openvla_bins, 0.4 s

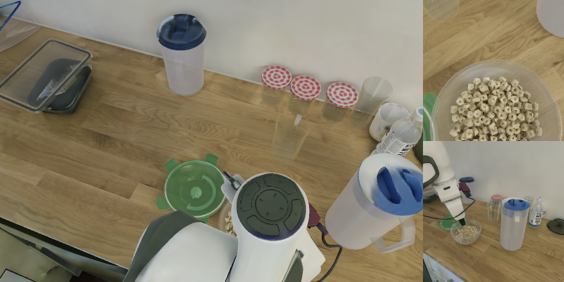R 98 178 650, 12 35 93, 60 72 -35, 41. Camera 806, 0 -54 -84

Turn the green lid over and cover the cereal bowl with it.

56 98 134 146 172 118 162
